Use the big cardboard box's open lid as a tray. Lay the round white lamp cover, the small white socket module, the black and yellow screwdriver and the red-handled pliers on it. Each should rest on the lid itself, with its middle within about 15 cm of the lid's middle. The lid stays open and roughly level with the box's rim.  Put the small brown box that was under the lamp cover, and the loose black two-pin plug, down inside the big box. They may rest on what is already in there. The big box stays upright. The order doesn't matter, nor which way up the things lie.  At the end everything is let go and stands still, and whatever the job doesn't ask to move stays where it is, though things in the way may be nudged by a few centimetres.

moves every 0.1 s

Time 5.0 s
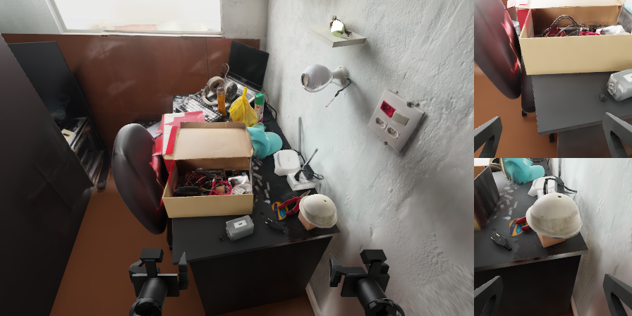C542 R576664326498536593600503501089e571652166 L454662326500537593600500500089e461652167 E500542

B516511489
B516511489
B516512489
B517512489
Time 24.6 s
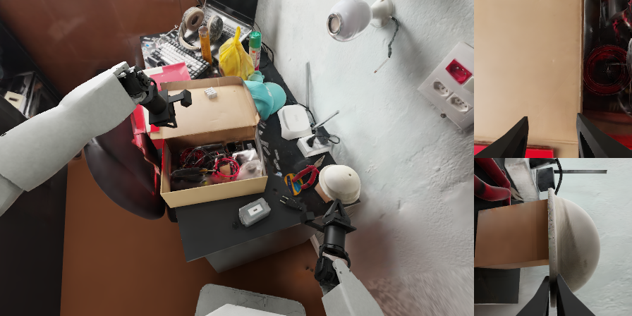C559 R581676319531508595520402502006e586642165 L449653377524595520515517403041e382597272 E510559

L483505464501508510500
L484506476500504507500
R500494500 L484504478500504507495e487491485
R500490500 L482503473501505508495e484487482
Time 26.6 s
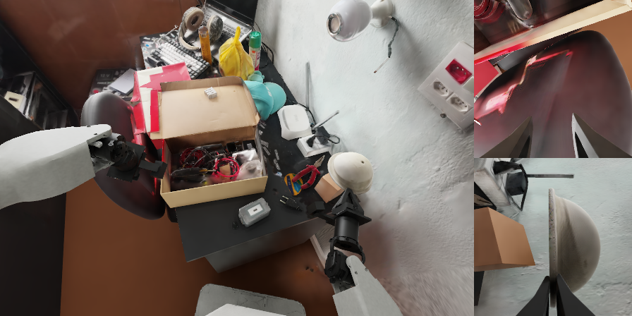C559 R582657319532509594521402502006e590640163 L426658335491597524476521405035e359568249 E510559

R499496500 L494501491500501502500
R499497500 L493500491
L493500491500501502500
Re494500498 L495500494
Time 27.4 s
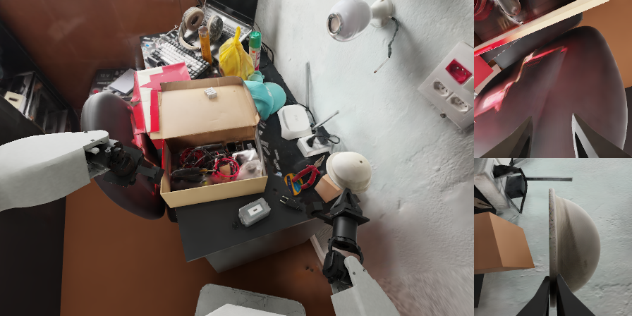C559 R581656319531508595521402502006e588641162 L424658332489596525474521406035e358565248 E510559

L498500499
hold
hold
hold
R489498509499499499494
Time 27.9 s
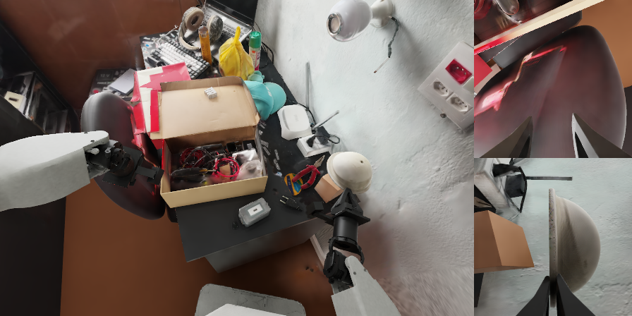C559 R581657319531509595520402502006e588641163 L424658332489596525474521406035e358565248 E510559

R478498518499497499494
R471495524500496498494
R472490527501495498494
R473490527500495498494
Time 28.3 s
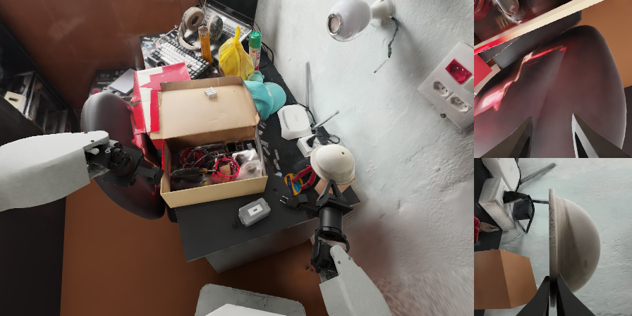C559 R570657327525510596517402506006e587644170 L424658332489596525474521406035e358565248 E510559

R484493517500497498494
R484492517500497498494e491505516
R478493520499496498494e489506519
R470493524499495498494
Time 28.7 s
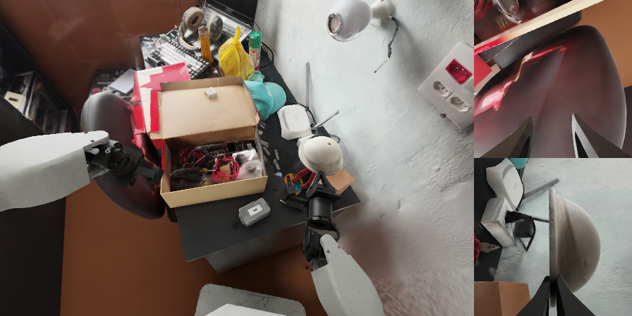C559 R561655334520512597514401509006e585646177 L424658332489596525474521406035e358565248 E510559

R480491518501497499494
R483488518501497499494
R478490520499496498494
R471490524499495498494
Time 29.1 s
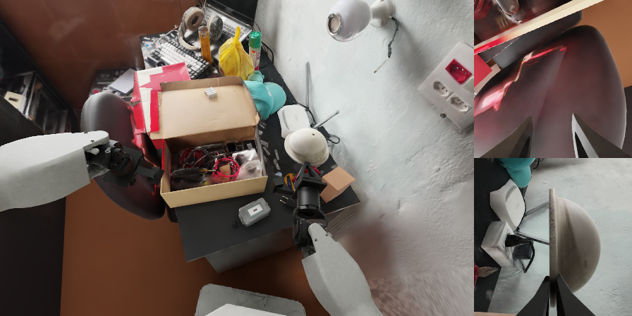C559 R552653340514513598511401511006e584648185 L424658332489596525474521406035e358565248 E510559

R481489518
R483488518501498499494
R477491520499497498494
R470491523498496498494e485503527
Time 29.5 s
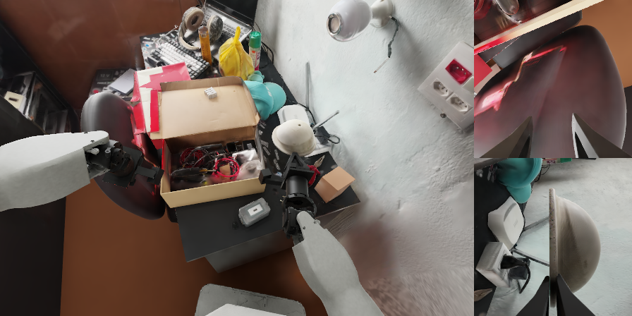C559 R543651347510514599508401513006e581650194 L424658332489596525474521406035e358565248 E510559

R480488518e487502519
R480487517501498500494
R476492520499497498494
R471491524499496498494
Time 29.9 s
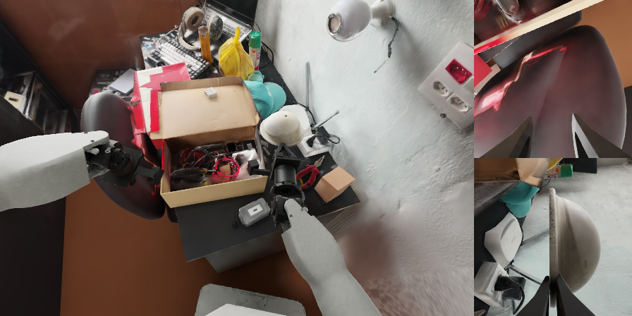C559 R535649354506516599505401515006e577651202 L424658332489596525474521406035e358565248 E510559

R480488518
R479488518501498500494
R475493520499497499494
R470495524498496498494
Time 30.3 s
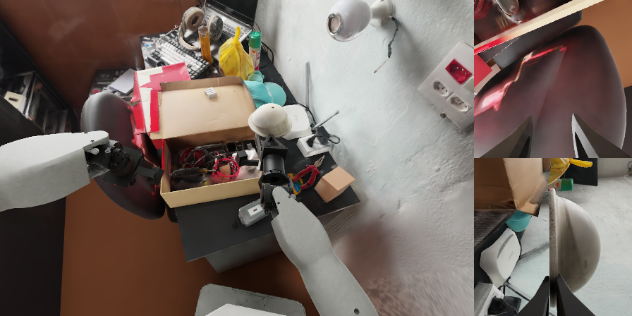C559 R526647361502517598504402517006e573651211 L424658332489596525474521406035e358565248 E510559

R479489517
R480490518501499500494
R475495521499498499494
R470500524498497499494
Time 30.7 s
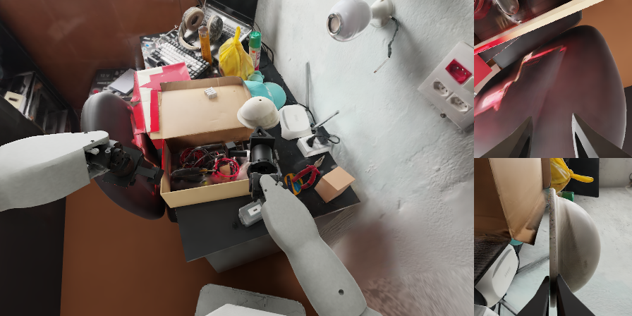C559 R517647368500519598502402519006e568650219 L424658332489596525474521406035e358565248 E510559

R478491517
R479492518501499500494
R475499521499499499494
R471504525498498498494
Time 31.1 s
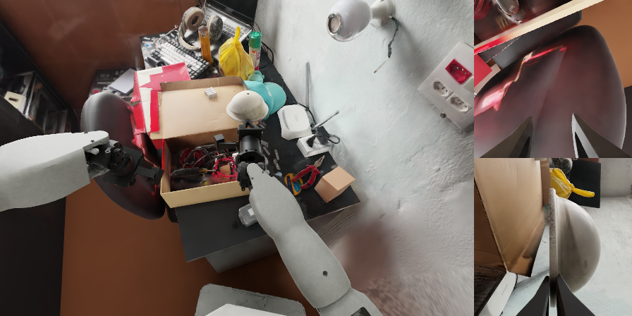C559 R508648376498520598500402520006e562648227 L424658332489596525474521406035e358565248 E510559

R478496517e495493524
R479498517501498500494e496492524
R482506518
R485513519498500499494
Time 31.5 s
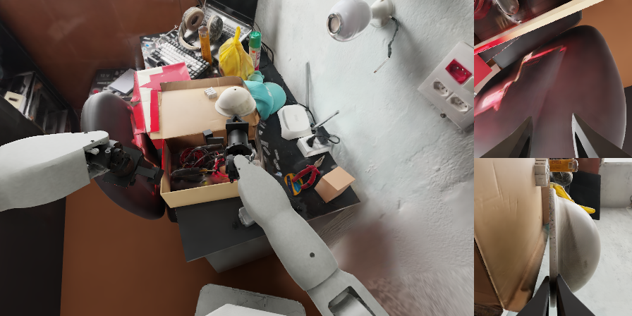C559 R500650382495521598498402521006e559646236 L424658332489596525474521406035e358565248 E510559

R483507515
R488497510e500493516
R492501505e506495513
R498505504500500499494
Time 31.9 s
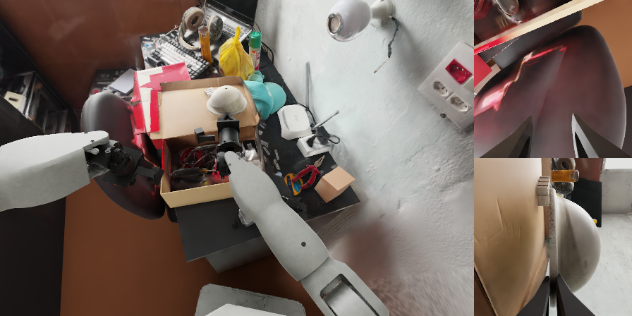C559 R493651384493521598499402520006e557644240 L424658332489596525474521406035e358565248 E510559

R505511505
R504510503
R501506503
R500505503
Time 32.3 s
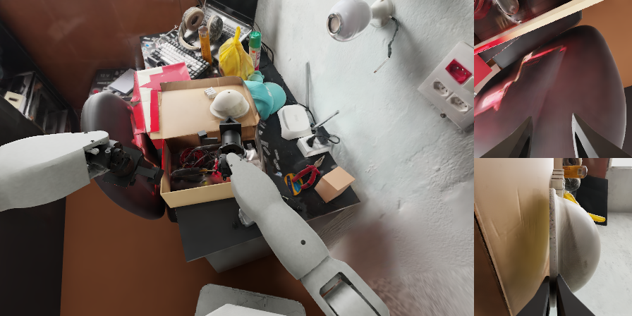C559 R495656385495522597498402522006e557644241 L424658332489596525474521406035e358565248 E510559

R500506502e506497506
R498506502e507497507
R499503502
R502502502
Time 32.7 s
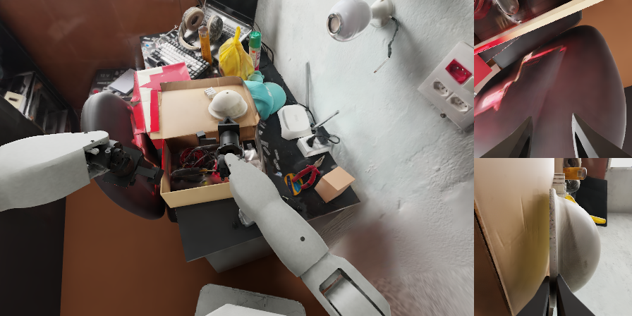C559 R493657386494521598499402521006e558643243 L424658332489596525474521406035e358565248 E510559

R502501501
R502501501
R502501501
hold
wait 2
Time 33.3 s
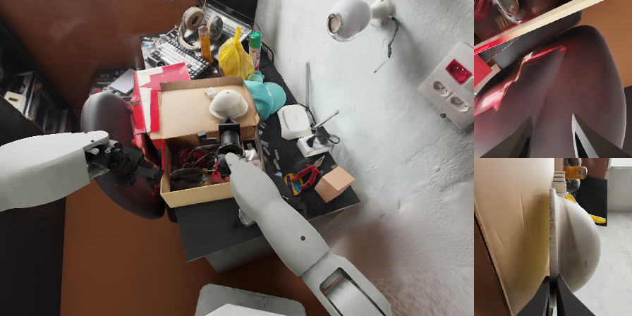C559 R494657386494521598498402521006e558643243 L424658332489596525474521406035e358565248 E510559

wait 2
R500502500500500500514
R500505499500500500507
R500507499499500500513
R498505499500499500507
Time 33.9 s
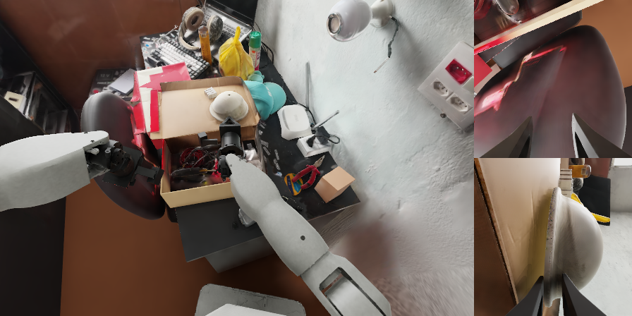C559 R494659386495522597498402522018e558643243 L424658332489596525474521406035e358565248 E510559

R498501493
R498497486
R504492475500500502500e517506483 L511500503
R507492466499500503500e521509475 L521501506
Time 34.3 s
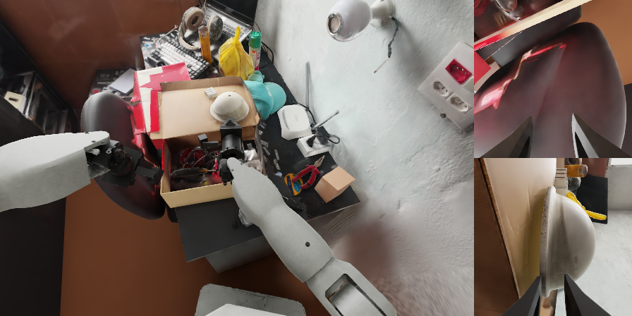C559 R495656381494521598500402521020e561645239 L424659332487596524474520406035e359566248 E510559

R507495474 L523502506
R514496478497500506500 L528498508
R521492477496499509500 L530495509500501500500
R526483476497499511500 L536493513501503500500
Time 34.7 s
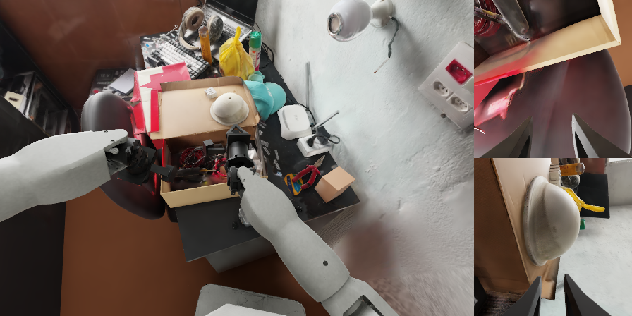C559 R501652372491524597510404524020e568648230 L434659334487596524473520406035e362576252 E510559

R517495483498500506500e508505477 L528495510501502498500
R515498482497499506500e505504475 L526498509500501498500
R518495478496499510500 L527498510500501500500
R522488474497498512500 L536498514
